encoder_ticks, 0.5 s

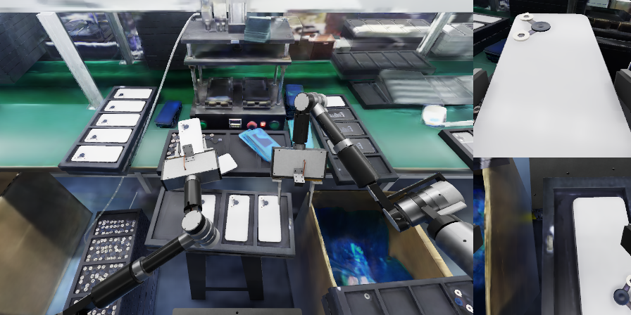R joints 153 -89 -124 -49 56 135 -137, 488 -174 47, -60 3 -80, 9 100 -3, 82. L joints -94 -96 151 -100 74 76 -74, 639 143 138, 97 17 -18, 19 -98 9, 74. Torso joints 492. Base. Head 0 50. Camera 147 -2 653, 65 0 -76, 0 -100 0
3790,1040,632,1491,2680,3589,488,82,983,958,3771,905,2888,2914,1201,74,492,0,0,2048,2048,2617

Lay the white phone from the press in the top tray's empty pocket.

3790,1040,632,1491,2680,3589,488,82,1279,971,3761,836,3160,2855,1106,33,492,0,0,2048,2048,2616
